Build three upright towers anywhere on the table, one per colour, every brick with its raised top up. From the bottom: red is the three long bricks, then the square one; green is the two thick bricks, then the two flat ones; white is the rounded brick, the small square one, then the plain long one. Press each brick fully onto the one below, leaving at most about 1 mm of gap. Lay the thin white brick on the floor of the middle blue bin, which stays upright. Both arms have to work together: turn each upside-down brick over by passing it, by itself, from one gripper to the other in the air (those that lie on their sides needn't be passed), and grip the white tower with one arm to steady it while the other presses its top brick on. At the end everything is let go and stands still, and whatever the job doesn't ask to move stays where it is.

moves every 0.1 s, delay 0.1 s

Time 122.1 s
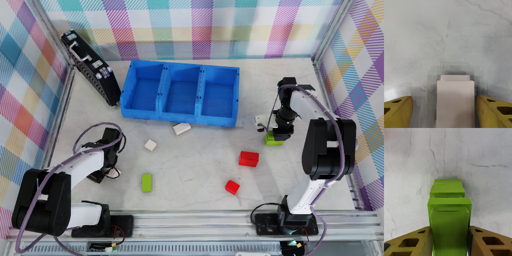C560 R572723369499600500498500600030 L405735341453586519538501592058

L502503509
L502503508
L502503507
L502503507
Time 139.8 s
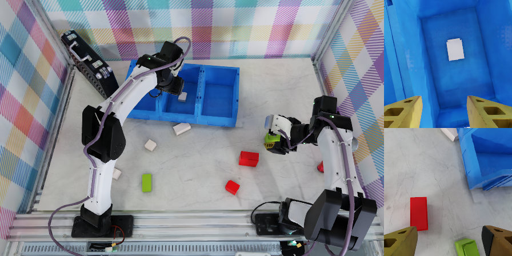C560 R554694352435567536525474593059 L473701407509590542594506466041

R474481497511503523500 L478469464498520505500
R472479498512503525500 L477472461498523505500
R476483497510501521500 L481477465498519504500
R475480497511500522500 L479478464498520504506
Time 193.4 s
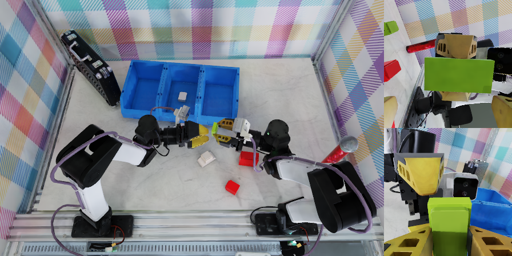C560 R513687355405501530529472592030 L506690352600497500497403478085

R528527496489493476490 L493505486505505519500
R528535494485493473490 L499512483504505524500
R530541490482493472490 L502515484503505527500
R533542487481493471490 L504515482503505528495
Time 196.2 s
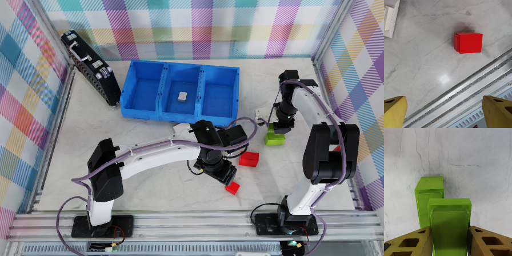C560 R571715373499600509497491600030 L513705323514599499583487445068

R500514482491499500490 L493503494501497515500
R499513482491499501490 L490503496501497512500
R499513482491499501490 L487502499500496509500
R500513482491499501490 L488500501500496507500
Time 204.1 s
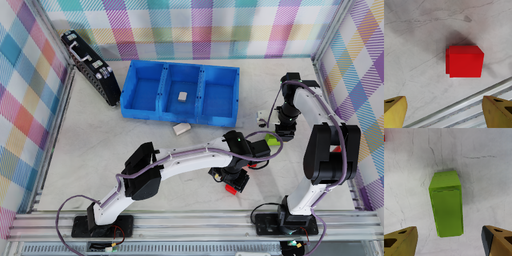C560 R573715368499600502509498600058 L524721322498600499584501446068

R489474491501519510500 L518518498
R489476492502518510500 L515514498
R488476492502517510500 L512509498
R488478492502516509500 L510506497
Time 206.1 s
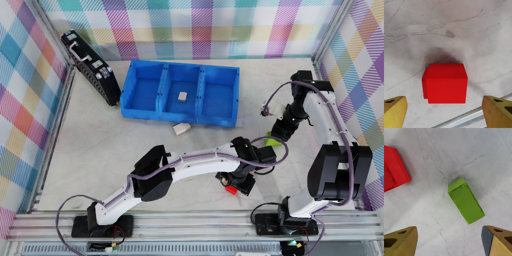C560 R568704362485598509549500587058 L528726321500600500585500447068

R501499502
R500499502
R500499502
R500499502
R500499502
R500499502
R500499502
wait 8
L500505500
L500511500
L500515500
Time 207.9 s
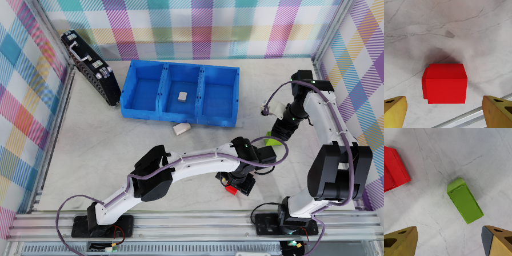C560 R568704363485598509549499587058 L529726322500600500585500447068

L498518499
L497518499
L498514499
L497514499
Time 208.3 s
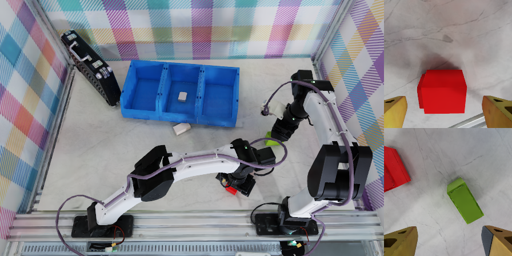C560 R568704363485598509549499587058 L529729322501600500585499447068

L497516499
L495518499
L495518499
L495516499
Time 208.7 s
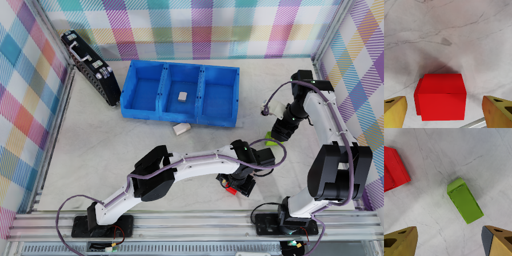C560 R568704363485598509549499587058 L530731322502600500585498447068

L496514499
L495513499
L494512498500501503500
L494512498500501503500
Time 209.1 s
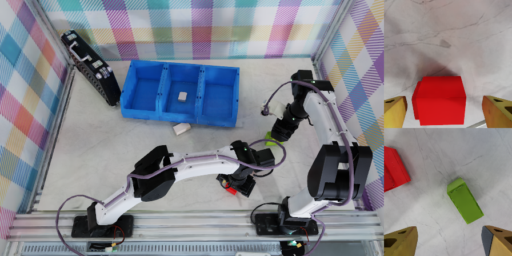C560 R568704363485598509549499587058 L530731322503600501585498447068

L494512498499501503500
L496509499
L498507499
L498506499
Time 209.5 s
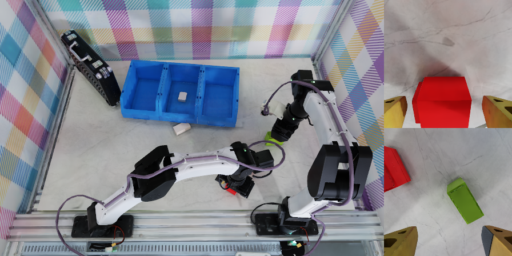C560 R568704363485598509549499587058 L529733322502600500585499447068

L498505499
L499503500
L499500500
hold
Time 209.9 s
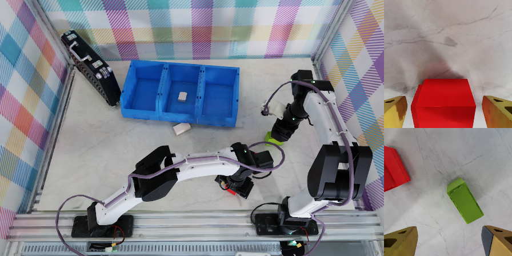C560 R568704363485598509549499587058 L529734321500600500585500447068

hold
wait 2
L500499500500500500460
L500499500500500500460
L500499500500500500460
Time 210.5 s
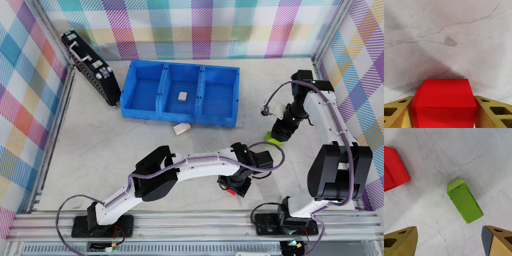C560 R568704363485598509549499587058 L528734321500600500584500446046

L500499500500500500460
L500499500501500500460
L500499500500500500460
L500490500
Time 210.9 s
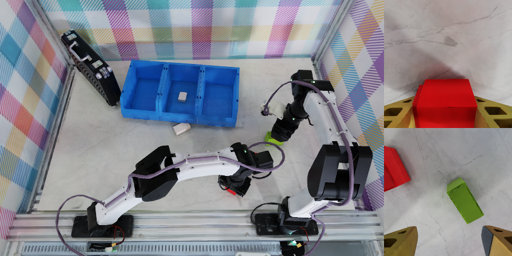C560 R568704363485598509549499587058 L528734321500600500584500446043

L500482500
L499469501502501500490
L498456501503503499490
L493456503507508498490
L488459504510513498490
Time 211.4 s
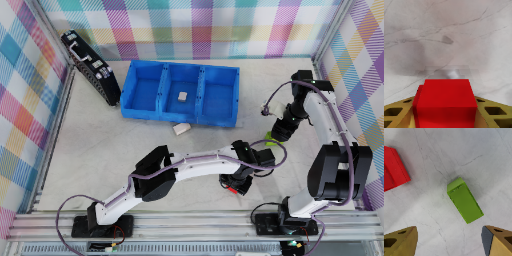C560 R568704363485598509549499587058 L529730321501600500583500444042

L484462507515518496490
L483466510518520495490
L487471514520522493490
L494473517522523491490
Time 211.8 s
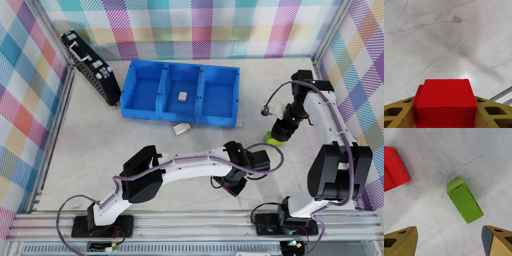C560 R568704363485598509549499587058 L522724321500600508573505432042

L498473518522523489490
L500472519523524488490
L501470519523524488490
L502469519523524487490
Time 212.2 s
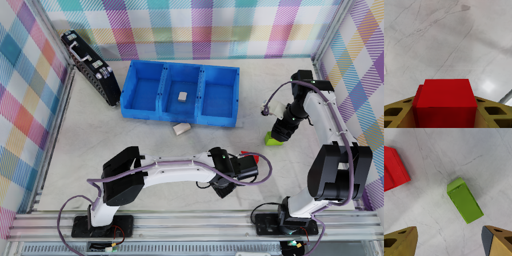C560 R568704363485598509549499587058 L515722323508597523553515417042

L503469519523523487490
L503469518523523487490
L504468518523523487490
L504467518524523487490
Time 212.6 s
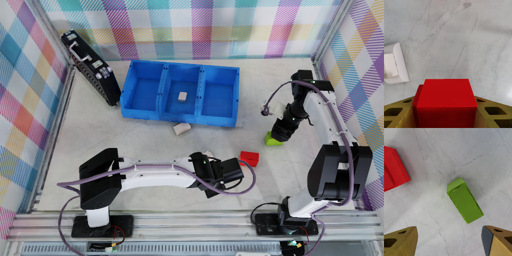C560 R568704363485598509549499587058 L511720325519593533535525410042

L504466518524523486490
L504466519523523486490
L505465520523522486490
L505464520523522485490
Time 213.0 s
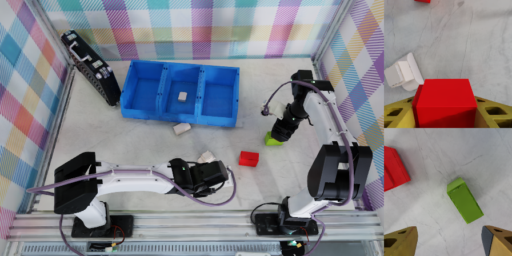C560 R568704363485598509549499587058 L507717326535585540510539409042

R489498497499497503500 L504464522523521485490
R478495493499493506500 L503463521523522485490
R466492489498489509500 L506463518521521485490
R455489484497486513500 L507463515519521485490
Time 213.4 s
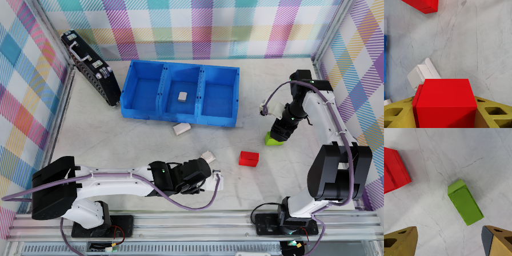C560 R566703363484598509547499589058 L503715329546577545494553415042

R457489482496486513500 L509464512516518485490
R456487478495486514500 L508465511516518485490
R455486476494485515500 L507465510516518485490
R457486476494486515500 L506466510515516486490
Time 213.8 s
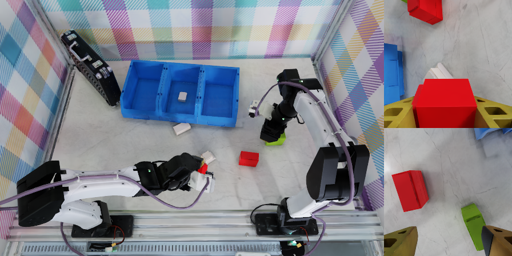C560 R554701361474596506534503594058 L501713331557569544482563424042

R455486475494486515500 L506465509515517486490
R454486474493485515500 L505464509516518486490
R457487475493486514500 L504465508515517486490
R456487475493486515500 L504465507516518486490
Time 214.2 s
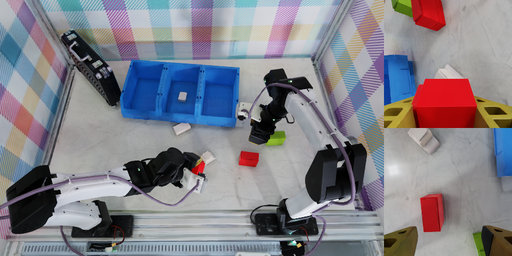C560 R542698357464593500519507598058 L498711333566563540473570434042

R456488475492485515500 L504464506516519486490
R459489476492486514500 L503465506516518486490
R457487475492486515500 L502465505516518486490
R456486474491485515500 L502465504517519486490
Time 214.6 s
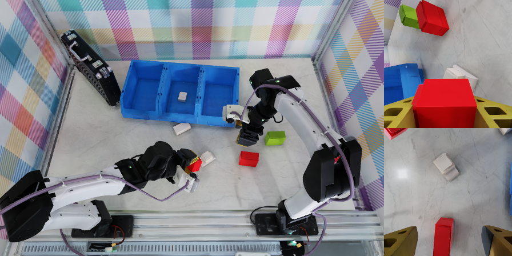C560 R530695353455589492504511599058 L496709335574557535467577445042

R459487475491486514500 L502466504516518487490
R458486475491486514500 L503466503516517487490
R459486474491486514500 L503467502515516488490
R461486475492486514500 L502468501514514488490
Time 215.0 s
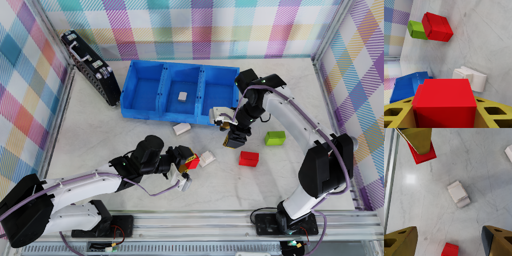C560 R516692349447582481486513598058 L494707336582551527462583459042

R465489476492488513500 L503470501512510489490
R471492478492490511500 L504473500509507490490
R474493481493492510500 L505475501508505491490
R477494484494493509500 L504475503507503491490
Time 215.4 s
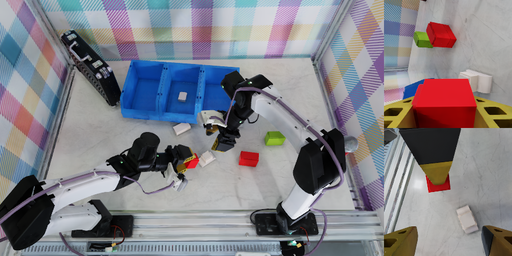C560 R508691345443578473476515596058 L494706336585548523461585465042

R480494487495495508500 L503476504506501491490
R483495490496496507500 L503476505506501491490
R484497492497497507500 L503479504505500492490
R485498492497498506500 L502486503503500495490
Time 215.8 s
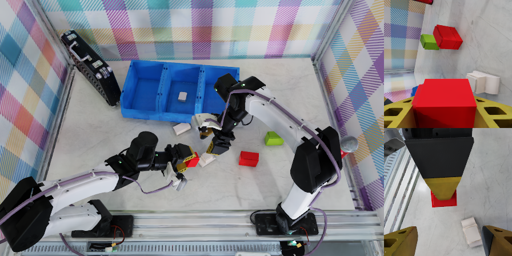C560 R503691342442575469470516594058 L495701337588542524465589470042

R485500492497498506500 L501493501
R486501490496498505500 L500498501
R488502490495499505500
R491503491494499504500
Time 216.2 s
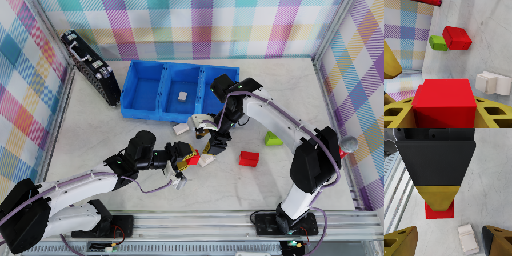C560 R501691342441575469468513594058 L495699337589540524467590471042

R494503491493500503500
R496504490493500502500
R496503490493500502500
R496503490494500502500
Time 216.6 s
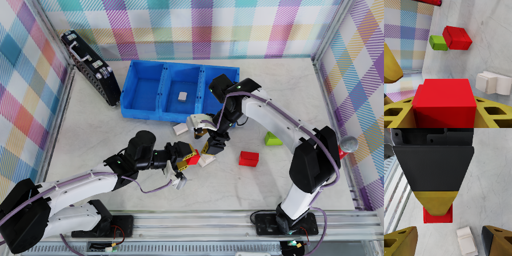C560 R500691342440574469468513594058 L495699337589540524467590471042

R497502491494499502500
R498502494496500502500
R499500497
hold
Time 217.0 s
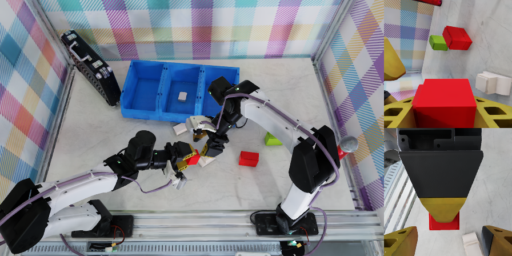C560 R499692340439571466467517593058 L495699337589540524467590471042

hold
hold
hold
R497504498
R494508495
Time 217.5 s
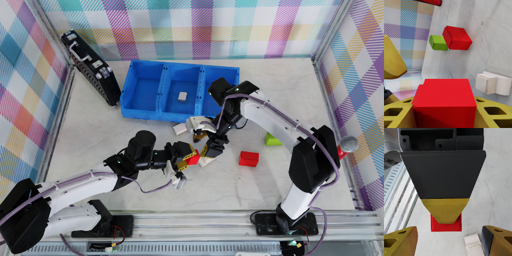C560 R498692340438571465468518593058 L495699337589540524468590471042

R492510493
R491508495
R492504498
R495501500503501501500
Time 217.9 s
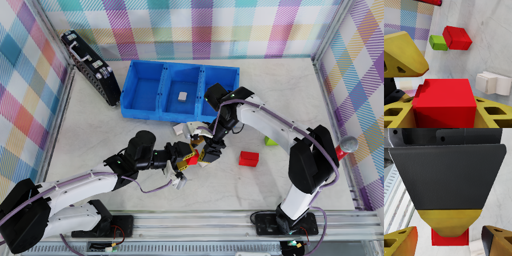C560 R496697337439570463467520592058 L495699337589540524468590471042

R496500500
R496501499
R495502498
R495502498
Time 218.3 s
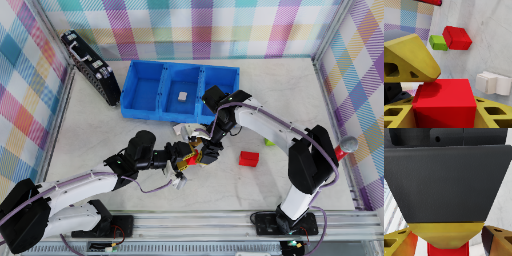C560 R494698336439570463468520592058 L495699337589540524468590471042

R496500499503501501500
R498498501503501501500
R500496502503501501500
R500495502503500501500
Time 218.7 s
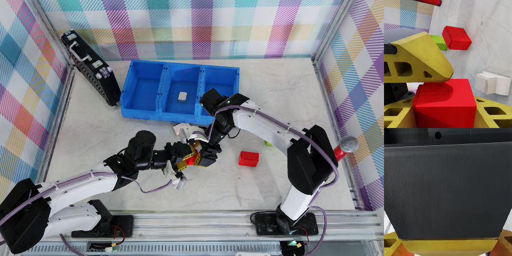C560 R494700335439570463468521592058 L495700337588540524467590470042

R501495501503500501500
R501495501503500501500
R501495501
R501495501
R501497501
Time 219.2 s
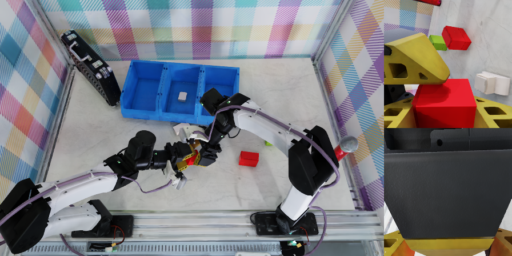C560 R493699336438570464468519593059 L495700337588540524467590470042

hold
hold
hold
R501501501501500499460
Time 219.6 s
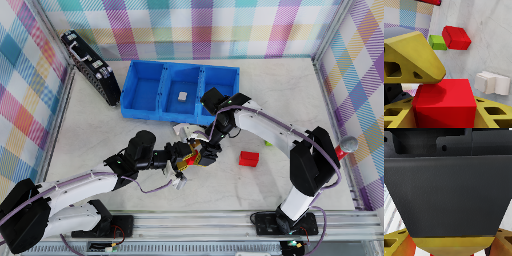C560 R493698336438570465468518593059 L495700337588540524467590470042

R501501501501500499460
R500501501501500500460
R500500501500500500470
R500500500500500500470
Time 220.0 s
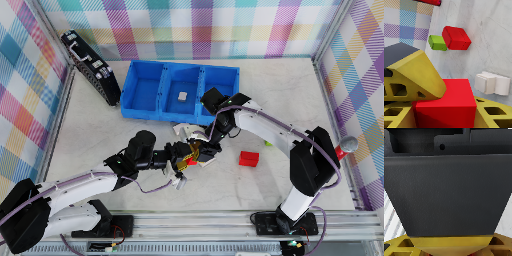C560 R493698336438570465468518593031 L495700337588540524467590470042

R500500500500500500470
L500499500500500500524
L500499500500500500524
L500499500500500500521
hold
